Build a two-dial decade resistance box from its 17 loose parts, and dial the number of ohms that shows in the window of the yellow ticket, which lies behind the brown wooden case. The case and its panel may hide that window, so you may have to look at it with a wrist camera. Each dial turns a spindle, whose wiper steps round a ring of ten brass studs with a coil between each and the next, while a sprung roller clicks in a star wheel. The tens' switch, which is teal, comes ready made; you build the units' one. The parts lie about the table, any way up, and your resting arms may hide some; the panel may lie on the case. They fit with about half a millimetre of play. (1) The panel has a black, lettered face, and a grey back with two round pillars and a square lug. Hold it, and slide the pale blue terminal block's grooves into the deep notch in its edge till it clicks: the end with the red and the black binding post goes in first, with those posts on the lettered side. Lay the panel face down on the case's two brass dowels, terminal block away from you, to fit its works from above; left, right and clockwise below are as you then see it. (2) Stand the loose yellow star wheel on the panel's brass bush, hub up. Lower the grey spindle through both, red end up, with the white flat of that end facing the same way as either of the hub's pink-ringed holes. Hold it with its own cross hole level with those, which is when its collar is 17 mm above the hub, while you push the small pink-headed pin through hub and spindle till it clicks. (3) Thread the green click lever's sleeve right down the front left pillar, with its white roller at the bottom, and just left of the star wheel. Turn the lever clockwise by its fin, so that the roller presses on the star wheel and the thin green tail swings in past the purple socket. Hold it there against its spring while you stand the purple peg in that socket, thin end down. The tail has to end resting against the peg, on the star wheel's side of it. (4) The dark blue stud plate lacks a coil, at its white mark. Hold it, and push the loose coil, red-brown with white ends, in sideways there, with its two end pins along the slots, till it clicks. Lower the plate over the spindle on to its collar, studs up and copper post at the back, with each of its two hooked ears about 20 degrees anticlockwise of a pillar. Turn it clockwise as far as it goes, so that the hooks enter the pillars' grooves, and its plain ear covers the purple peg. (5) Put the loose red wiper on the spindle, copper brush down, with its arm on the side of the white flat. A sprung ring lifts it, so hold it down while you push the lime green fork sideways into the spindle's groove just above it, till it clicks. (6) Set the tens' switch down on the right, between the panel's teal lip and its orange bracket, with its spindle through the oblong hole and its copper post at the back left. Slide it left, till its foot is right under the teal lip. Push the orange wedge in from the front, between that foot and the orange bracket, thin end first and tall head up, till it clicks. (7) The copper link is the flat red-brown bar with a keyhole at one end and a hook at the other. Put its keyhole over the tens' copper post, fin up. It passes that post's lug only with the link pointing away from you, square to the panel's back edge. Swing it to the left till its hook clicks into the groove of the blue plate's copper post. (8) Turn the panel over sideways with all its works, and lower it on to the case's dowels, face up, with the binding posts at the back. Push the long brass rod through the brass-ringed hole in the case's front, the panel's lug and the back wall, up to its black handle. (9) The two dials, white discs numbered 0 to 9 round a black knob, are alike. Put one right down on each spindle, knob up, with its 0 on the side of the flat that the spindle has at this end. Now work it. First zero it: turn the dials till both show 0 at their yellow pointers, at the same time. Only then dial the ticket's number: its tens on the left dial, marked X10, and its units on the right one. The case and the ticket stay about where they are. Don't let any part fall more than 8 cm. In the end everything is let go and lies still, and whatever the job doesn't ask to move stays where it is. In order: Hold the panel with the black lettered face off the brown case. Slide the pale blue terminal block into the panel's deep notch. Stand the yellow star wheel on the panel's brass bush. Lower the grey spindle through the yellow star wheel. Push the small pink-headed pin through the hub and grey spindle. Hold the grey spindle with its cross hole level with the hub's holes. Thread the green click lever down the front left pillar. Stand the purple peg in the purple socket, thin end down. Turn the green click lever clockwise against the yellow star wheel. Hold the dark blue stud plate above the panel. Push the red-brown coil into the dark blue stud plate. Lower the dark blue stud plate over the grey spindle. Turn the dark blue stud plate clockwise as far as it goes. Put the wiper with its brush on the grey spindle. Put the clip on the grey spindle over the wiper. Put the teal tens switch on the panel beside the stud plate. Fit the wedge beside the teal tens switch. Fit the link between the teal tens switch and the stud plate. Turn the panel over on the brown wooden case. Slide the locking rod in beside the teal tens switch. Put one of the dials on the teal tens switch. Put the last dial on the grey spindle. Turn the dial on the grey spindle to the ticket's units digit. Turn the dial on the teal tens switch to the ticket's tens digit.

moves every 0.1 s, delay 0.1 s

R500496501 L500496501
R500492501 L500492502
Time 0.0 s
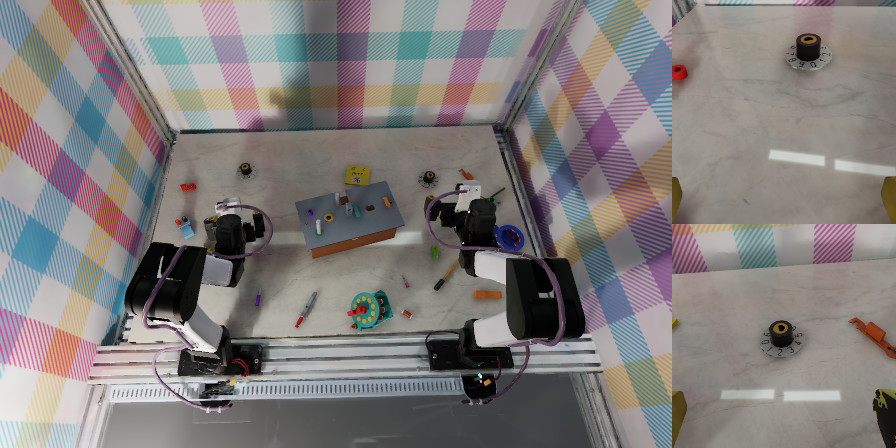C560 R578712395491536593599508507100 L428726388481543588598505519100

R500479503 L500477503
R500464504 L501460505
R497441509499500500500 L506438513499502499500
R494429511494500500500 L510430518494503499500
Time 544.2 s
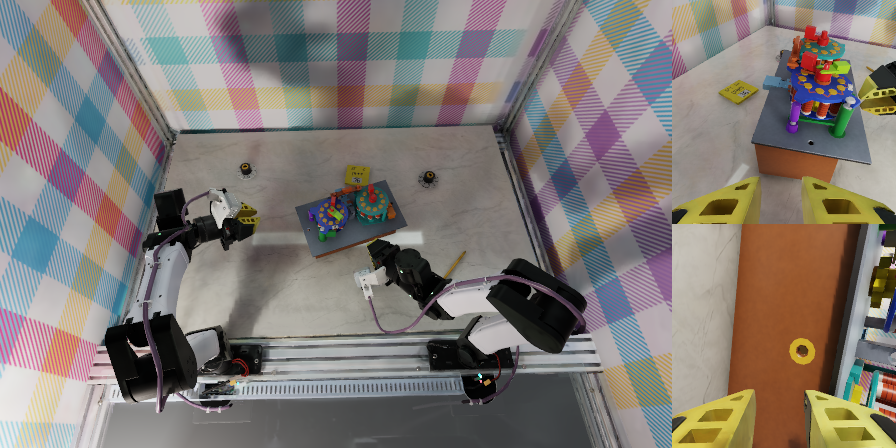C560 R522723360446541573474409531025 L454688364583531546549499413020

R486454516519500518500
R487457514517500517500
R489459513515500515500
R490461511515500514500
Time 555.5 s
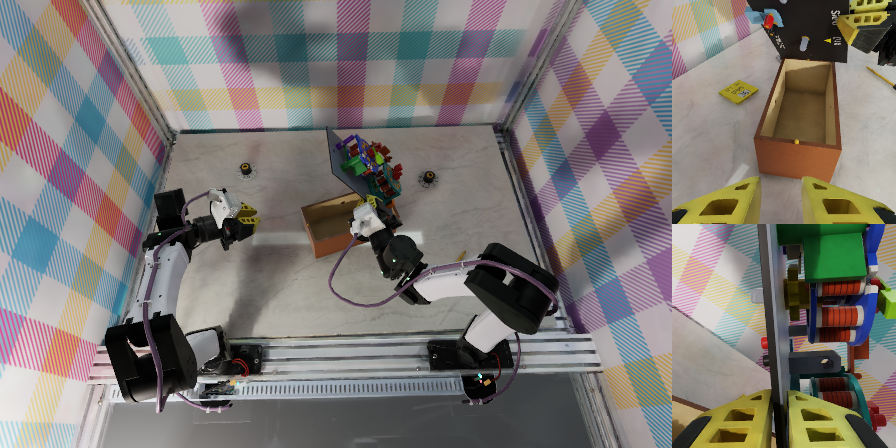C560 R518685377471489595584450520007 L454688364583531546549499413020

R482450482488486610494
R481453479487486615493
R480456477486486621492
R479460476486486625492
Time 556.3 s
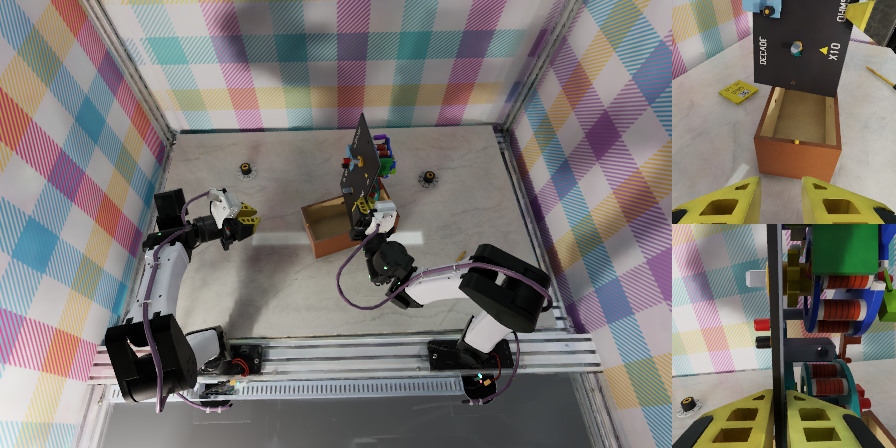C560 R516683374481489597594525522005 L454688364583531546549499413020

R502482487482503615500
R503481490485505605500
R502479491489505596496
R500477493494505583496
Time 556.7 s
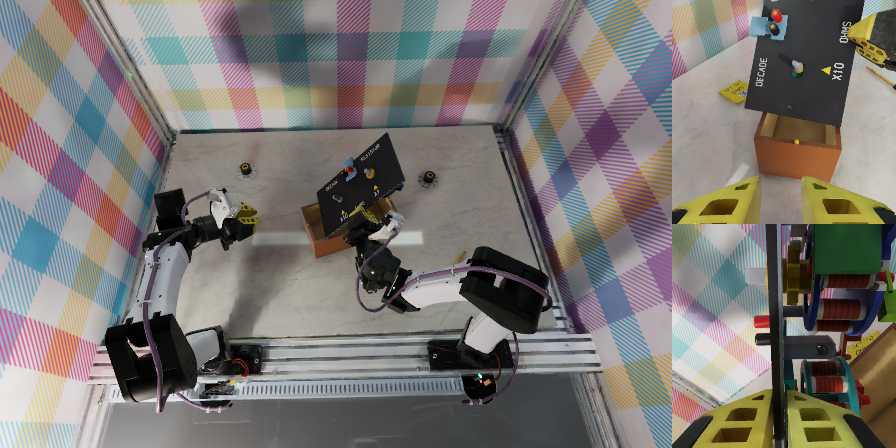C560 R517692372488501599567574507005 L454688364583531546549499413020

R498472495499504572496
R496465497504504560496
R495460499507504552496
R495457500509503546496
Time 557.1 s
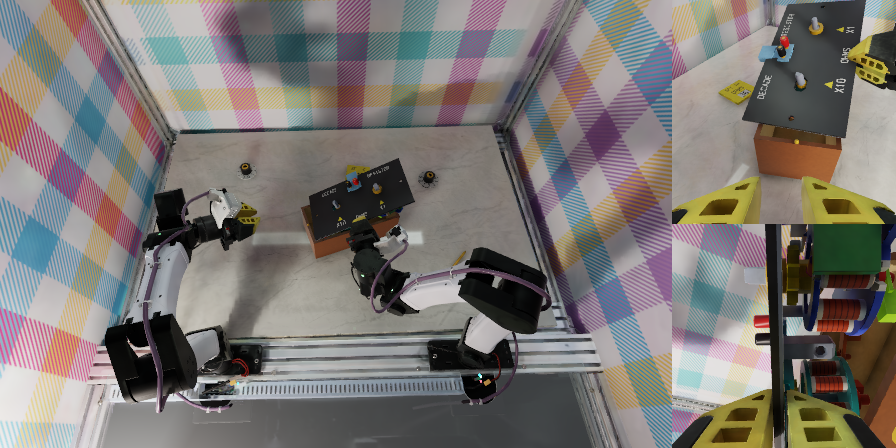C560 R518700370492511599538592493005 L454688364583531546549499413020

R495455500510503542496
R495451501511503539496
R495449501512503537496
R495447500512503535496
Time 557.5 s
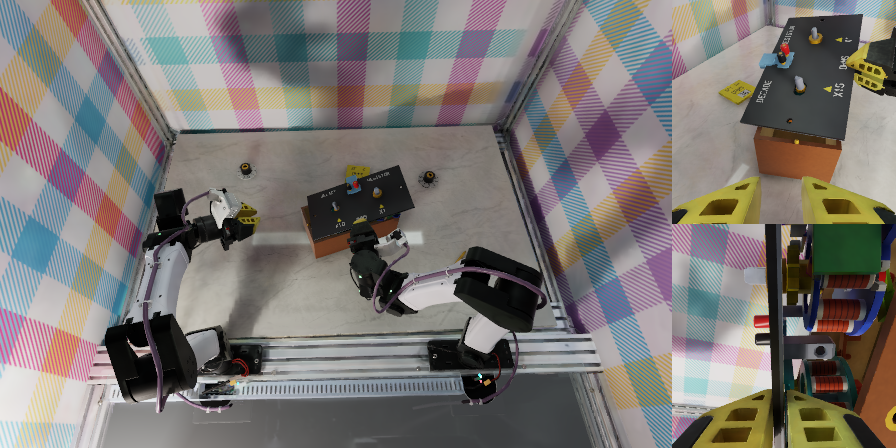C560 R517703370492513599530595490005 L454688364583531546549499413020

R495447500513503534496
R496446501513503534496
R496446500513503534496
R496446501513503533496
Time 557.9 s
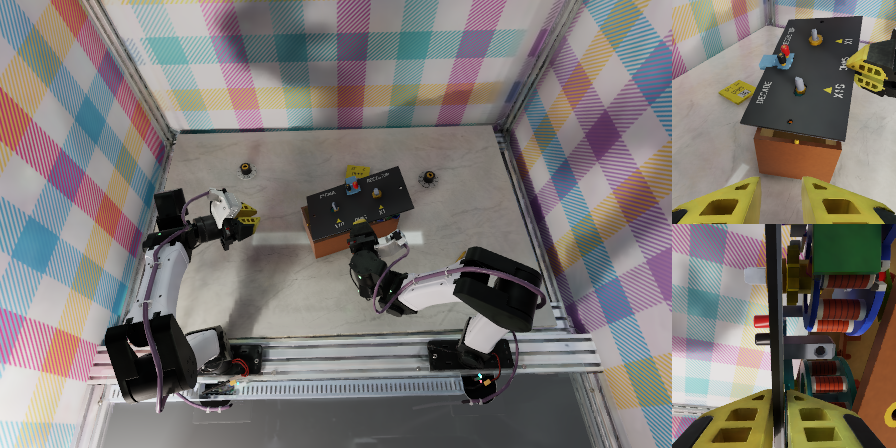C560 R517703369491513599529595490005 L454688364583531546549499413020

R498447503512504533496
R500447505512504532496
R501448505512504530496
R502452504512504526496
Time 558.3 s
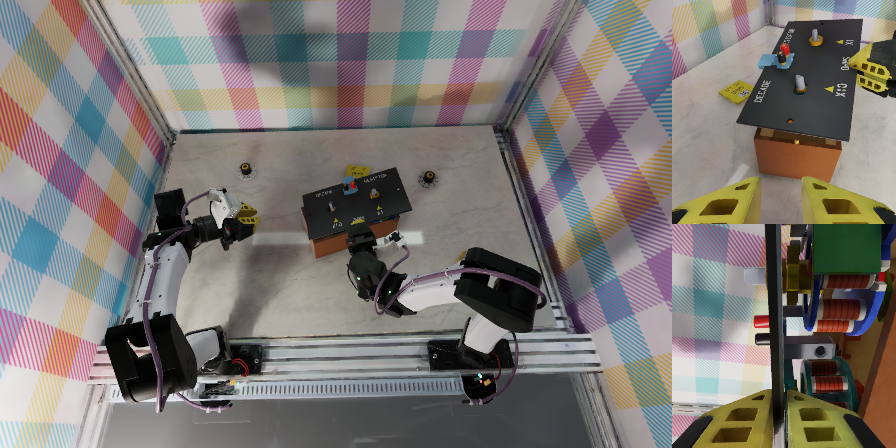C560 R516701369491512599522597491005 L454688364583531546549499413020

R503459503511503522496
R502468503509502518496
R500475502508501515496
R499479501507500513496
